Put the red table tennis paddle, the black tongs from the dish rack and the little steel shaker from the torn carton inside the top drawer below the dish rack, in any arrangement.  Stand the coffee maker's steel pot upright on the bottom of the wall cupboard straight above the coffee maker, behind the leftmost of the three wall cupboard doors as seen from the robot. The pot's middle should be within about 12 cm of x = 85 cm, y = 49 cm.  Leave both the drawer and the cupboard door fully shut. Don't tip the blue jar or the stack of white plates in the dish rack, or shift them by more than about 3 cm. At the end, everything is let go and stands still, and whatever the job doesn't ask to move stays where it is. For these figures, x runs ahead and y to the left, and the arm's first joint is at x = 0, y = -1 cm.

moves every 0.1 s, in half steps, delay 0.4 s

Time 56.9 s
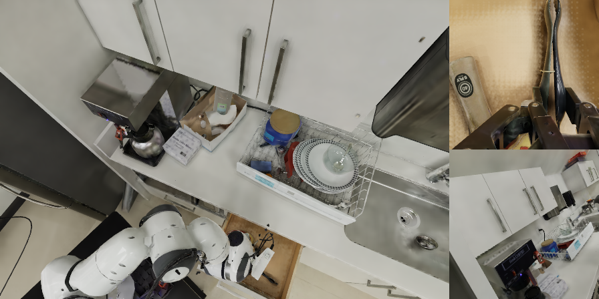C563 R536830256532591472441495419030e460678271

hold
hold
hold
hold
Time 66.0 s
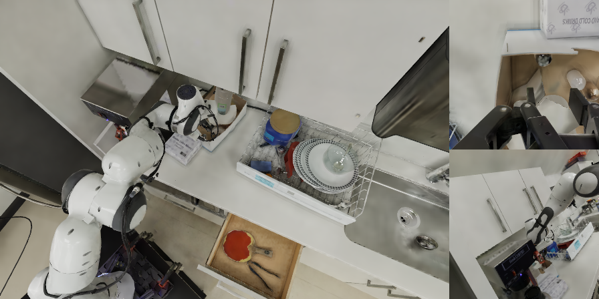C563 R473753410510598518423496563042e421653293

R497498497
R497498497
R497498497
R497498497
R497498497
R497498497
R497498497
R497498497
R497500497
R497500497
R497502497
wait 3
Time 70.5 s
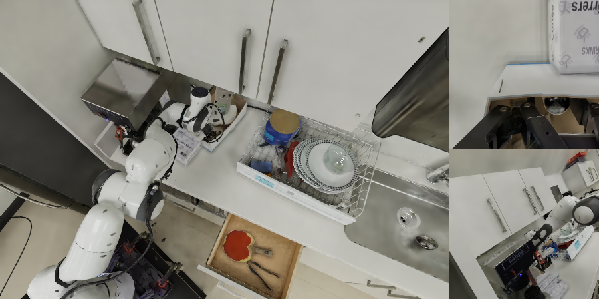C563 R471776408498600496423501564041e426679303

R504496500501500498474
R502498496500500500474
hold
hold
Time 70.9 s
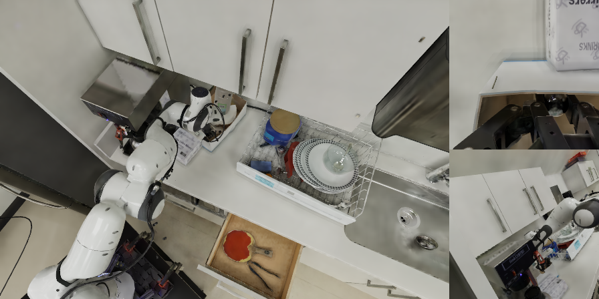C563 R471777409498600497423500564026e425682304

hold
hold
hold
hold
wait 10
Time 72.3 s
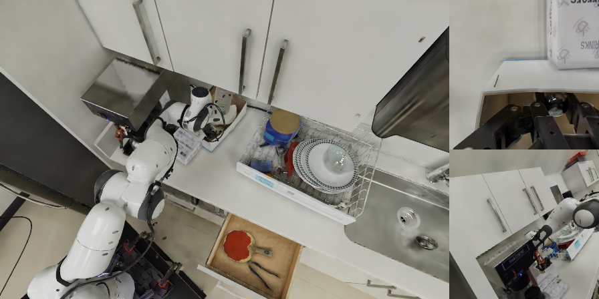C563 R471777409498600497423501564026e425682304

hold
hold
hold
R503488503505500498490
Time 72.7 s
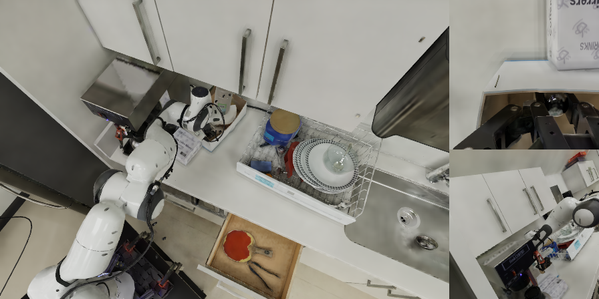C563 R471776409498600497423501563026e425681304

R504474506510500493490
R504446506520500489490
R502424501526500486490
R497390488527500484490
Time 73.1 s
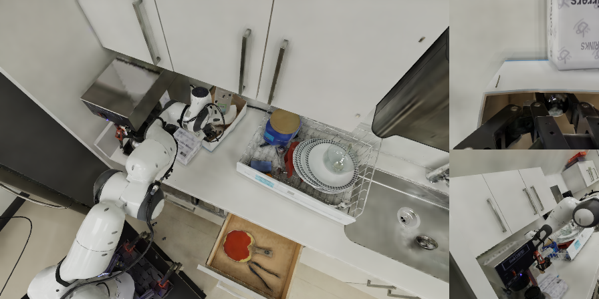C563 R471776409498600497423501564026e425681304

R490364473525502485490
R482348452517502488490
R477344439510502492490
R480380418504502495490
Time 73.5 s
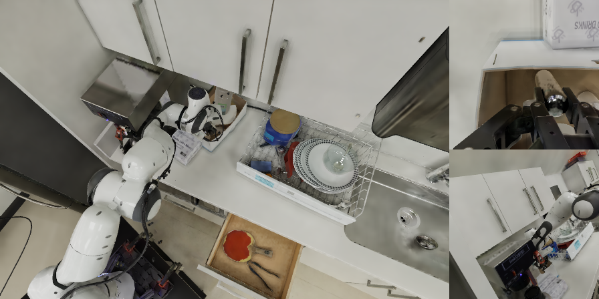C563 R474770414504599510422497563026e424671301

R484418405503502497490
R489452398
R489478423
R491490423
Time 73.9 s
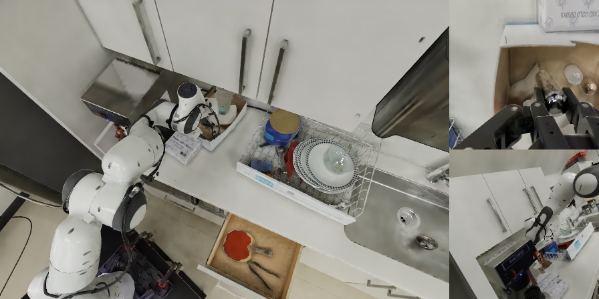C563 R473751411509598520422495562026e421654293

R491496423
R493496415
R493494433
R495492429
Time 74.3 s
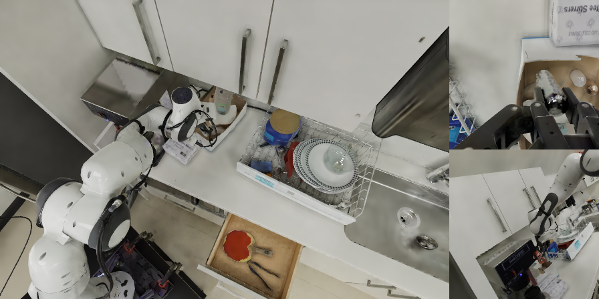C563 R473740398511597521423495564026e418640281

R496490428
R499492420
R500490438
R502494437501500498490
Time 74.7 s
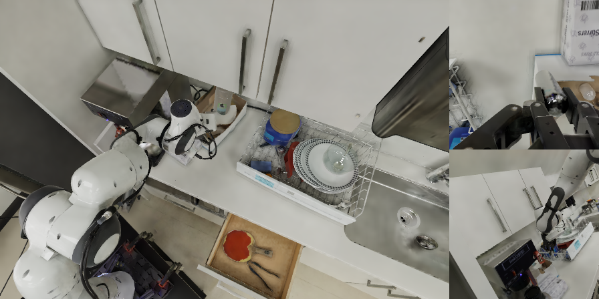C563 R473741384510597520423495564026e415633273

R503496435
R505500427500500500490
R505496445
R509498442500500500490
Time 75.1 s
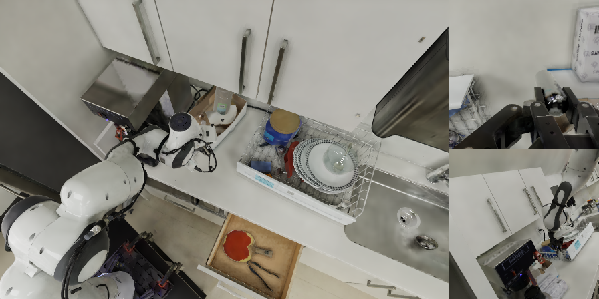C563 R473742371510597520424495564026e413628266

R511500441500500500490
R515506434500500500490
R513502451
R516504450500502500490
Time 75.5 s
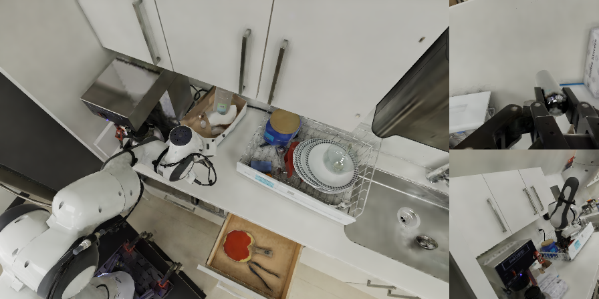C563 R474744359510598518425495566026e411625260

R517508448497502501490
R520512441497502501490
R519506458
R523508455498502499490
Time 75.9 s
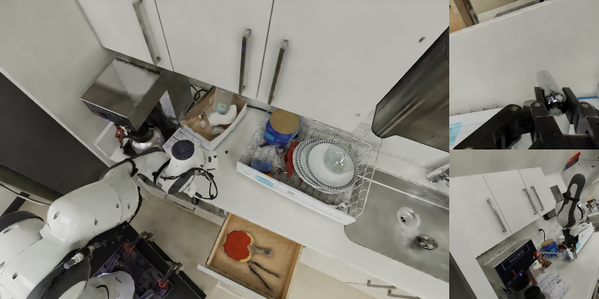C563 R475747347509598516426495567026e410623255

R524510452498502499490
R528514444497502501490
R527508460
R528510458498502499490
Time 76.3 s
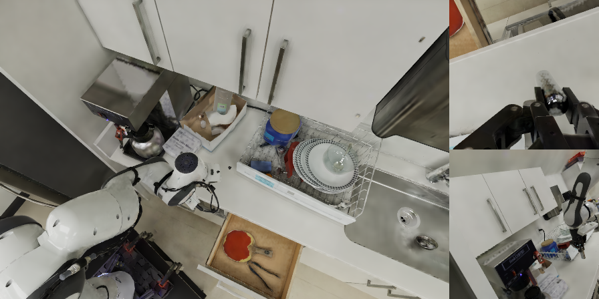C563 R477751337507599514428496569026e409622252

R530510454498502499490
R531516446497504501490
R529508460
R531510457498502499490
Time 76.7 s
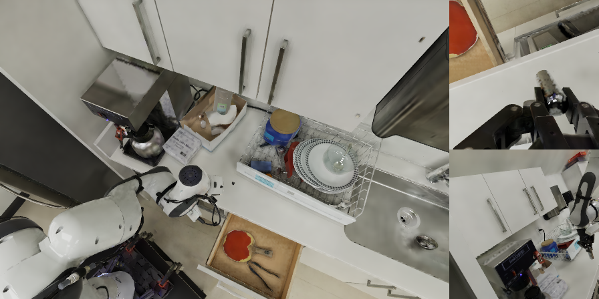C563 R479756324505599511430496572026e409622250

R532510453498502499490
R536516446497502501490
R534508460
R537510458498502499490
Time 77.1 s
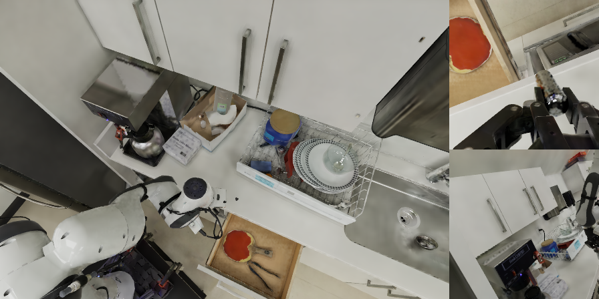C563 R481760314504600508433497574026e410622248

R539514454496502498490
R541520444496502500490
R539516458
R544522456496502498490
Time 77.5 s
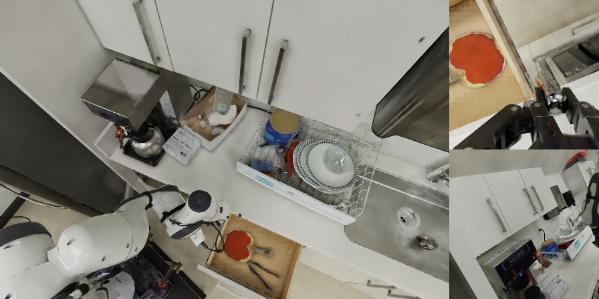C563 R482764304502600506435497576026e411622247

R545530455496502500490
R549538445494502499490
R547532460
R549538461496500498490
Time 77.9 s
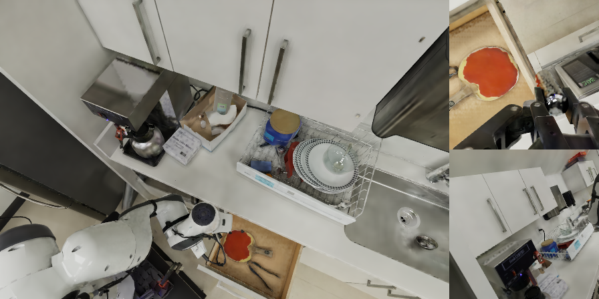C563 R484768293500600504437497578026e412622246

R549546461496500500490
R552554453496502500490
R552546464
R551556470
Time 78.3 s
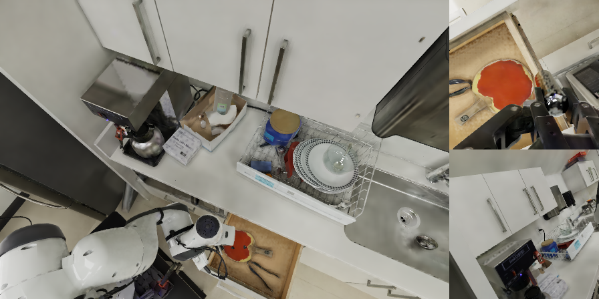C563 R486773282499600501440498580026e416623246

R553566476496498498490
R553578476
R552566487496498498490
R553576500
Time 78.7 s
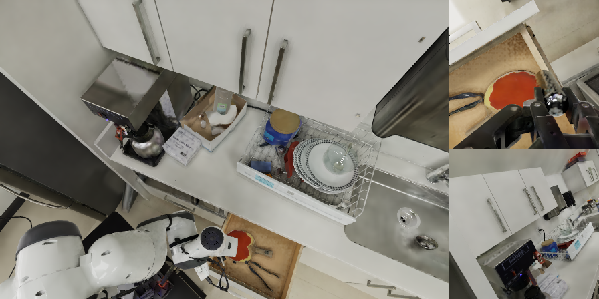C563 R487780273497600500442499582026e421625248

R554584512
R553598518
R550584521
R548586520
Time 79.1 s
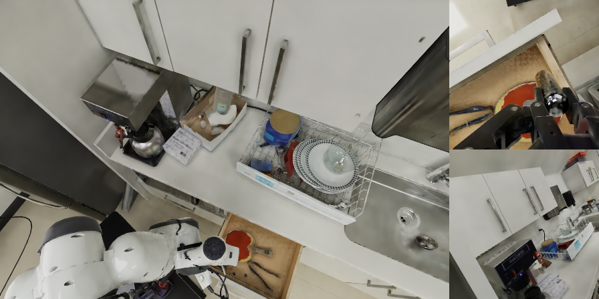C563 R488789265497600498443500583026e429629251

R546582523
R546576525
R545570527
R542556528
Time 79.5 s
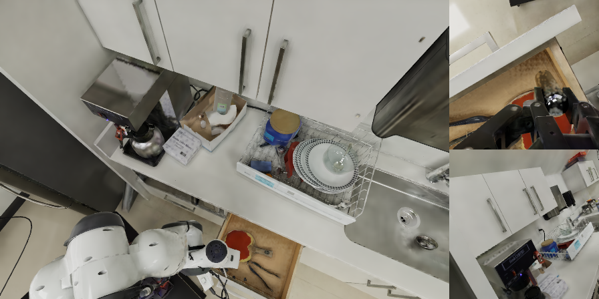C563 R490798263497600497444501583026e437635254

R540548532
R540542534
R538540533
R536538532
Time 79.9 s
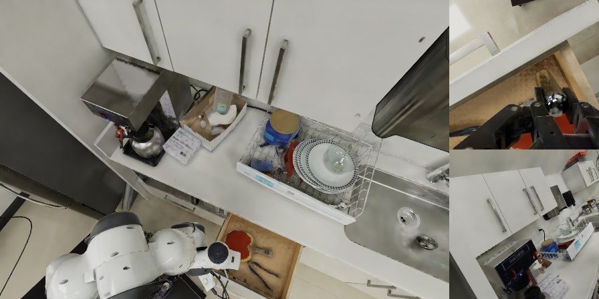C563 R491807262497600496443502582026e444642256

R534538531
R534538531
R533538533
R533532533
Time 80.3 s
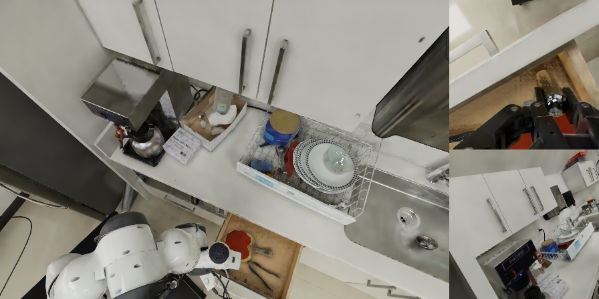C563 R492812262497600496443502582026e448646257

R533526533
R533522533
R533518533
R531516528
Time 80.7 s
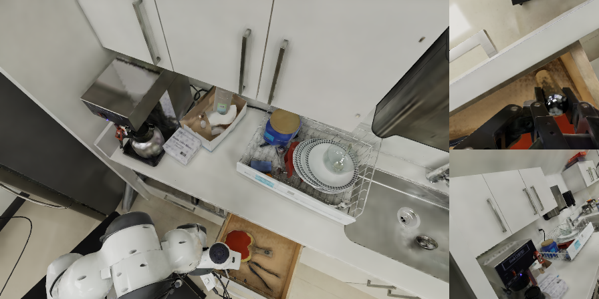C563 R492815262497600496443502582026e450649257

R527510519
R517506510
R507500503
hold
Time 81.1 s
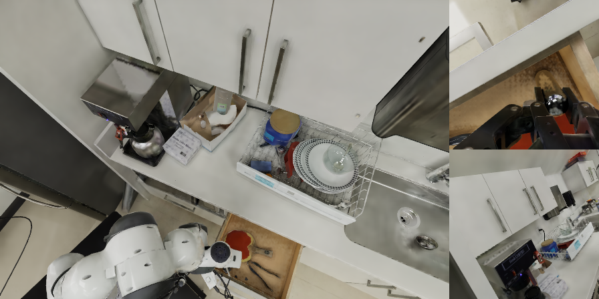C563 R493817264497600496443501582026e451650258

R496496500
R496496500
R496496500
R496496500
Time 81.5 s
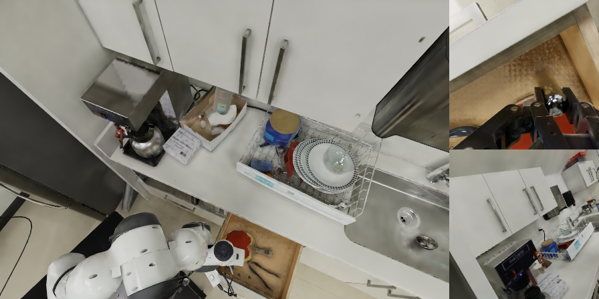C563 R496819266498600498442501581026e453653258

R496496500
R496494498
R496494498
R496494498
R496494498
R498494499
R498494499
R498496499
R498498499
hold
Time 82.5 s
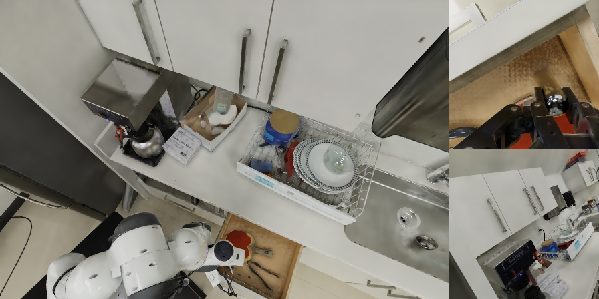C563 R496819266498600498442501581026e453653258

hold
hold
hold
hold
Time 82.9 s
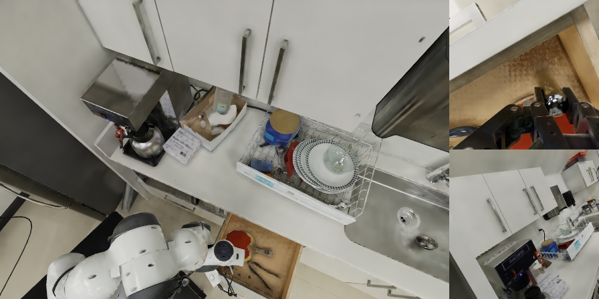C563 R496818266498600498442500581026e453652258

R500500500500500500520
R500500500500500500520
R500500500500500500520
R500500500500500500513
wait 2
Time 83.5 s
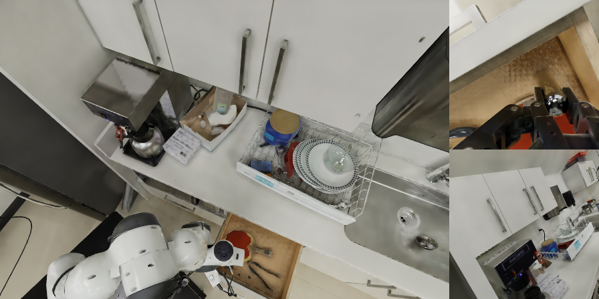C563 R496818266498600498442500581026e453652258

hold
hold
hold
hold
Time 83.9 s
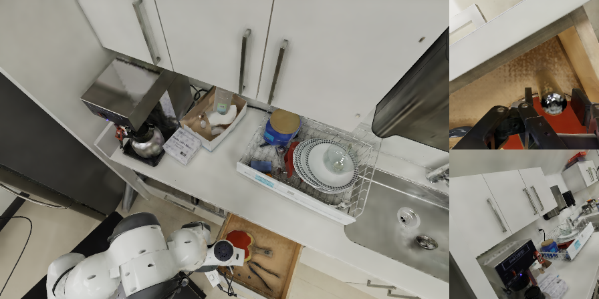C563 R496818266498600498442500581046e452652257

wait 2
R500478500
R500458500
R499420497
R498390495
R498378462503494497500
R495374429507488494500
R492408402510484493500
R490442388510482493500
R491470390511482494500
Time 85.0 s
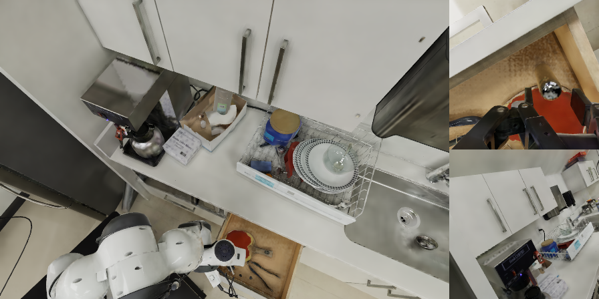C563 R497809266498600498442500582046e447645255

R497488424510486493500
R503494431510486492460
R508496433511484490460
R509494423512484488460
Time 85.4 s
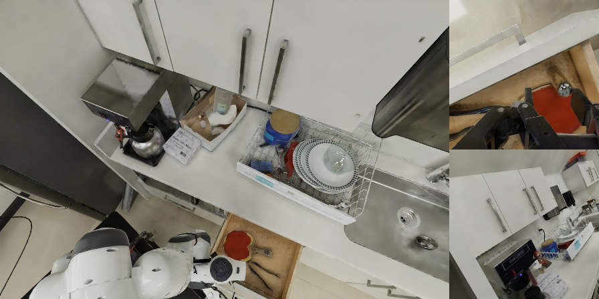C563 R496796253500600503437498577046e439635243

R510494434509488489466
R513502429509488489476
R513510429509486489484
R516518422510484487493
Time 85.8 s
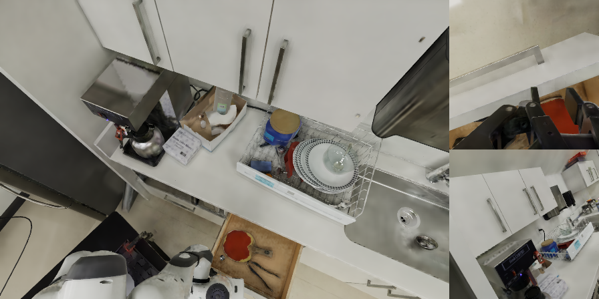C563 R495795242501600508432495573034e439633233

R517520439509488489500
R520548456509492491500
R525572474506494492500
R532594482506494492500
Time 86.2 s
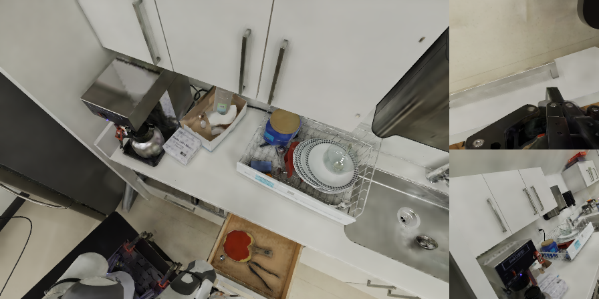C563 R495794229504599514426494567000e437633220

R533582491506494492500
R534592493505496494500
R536598494502498495500
R535608496
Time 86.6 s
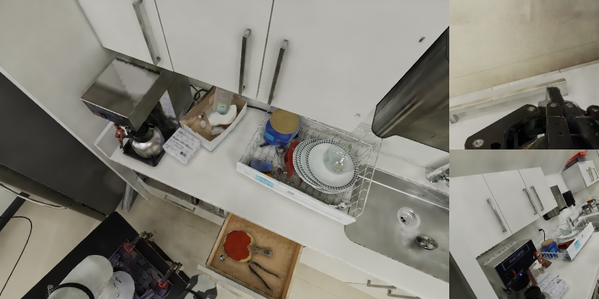C563 R493799220506598517423494563000e438637211

R532594497
R535598510
R538598522
R541578530
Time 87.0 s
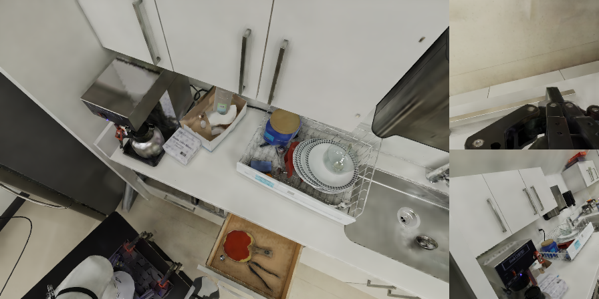C563 R494809220506598519422493562000e446646204

R541560536
R540540534
R538526528
R536520527497506497500
